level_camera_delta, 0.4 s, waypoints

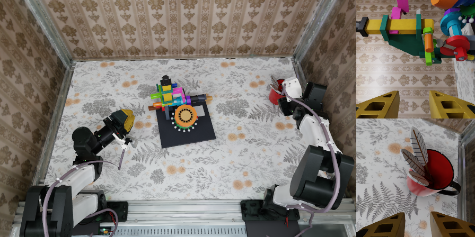R 400 813 548, 2 66 75, 94 -27 21, 22. L -186 758 451, 70 -2 71, 2 100 2, 26. Camera 965, -2 87 50, 100 2 0

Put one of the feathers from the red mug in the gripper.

R495500507502454486501 L500500500500500500499
